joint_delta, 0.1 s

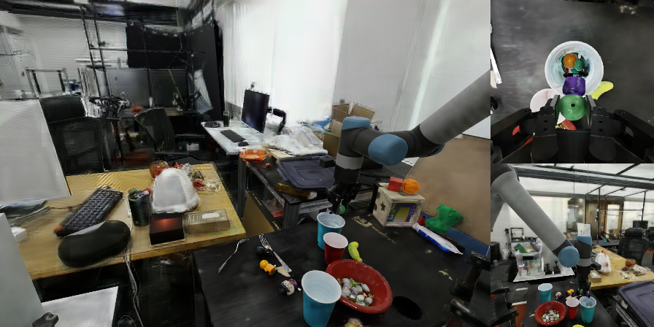R joints -206 -62 112 -140 -90 -10, 554 -116 187, 0 0 -100, -27 -96 0, 31. Camera 236 582 619, 71 -60 -37, -64 -76 2

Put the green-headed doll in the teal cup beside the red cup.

R500502497499501500470
